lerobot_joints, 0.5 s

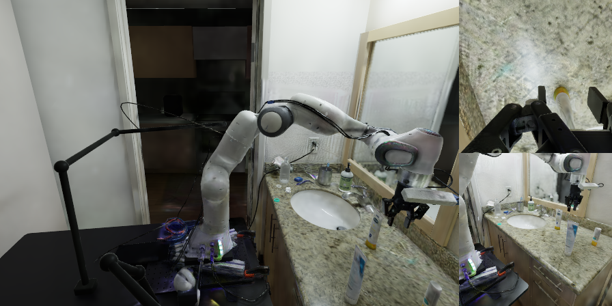R joints -6 29 -20 -86 12 111 -100, 640 -244 183, -1 3 -100, -95 32 2, 50. Camera -60 -880 704, 13 94 -33, 99 -13 0
{"j1.pos": -5.9, "j2.pos": 28.8, "j3.pos": -19.5, "j4.pos": -85.9, "j5.pos": 12.2, "j6.pos": 111.2, "j7.pos": -100.3, "grip.pos": 56}

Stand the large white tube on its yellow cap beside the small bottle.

{"j1.pos": -0.5, "j2.pos": 24.2, "j3.pos": -18.5, "j4.pos": -90.8, "j5.pos": 8.9, "j6.pos": 113.3, "j7.pos": -92.7, "grip.pos": 56}
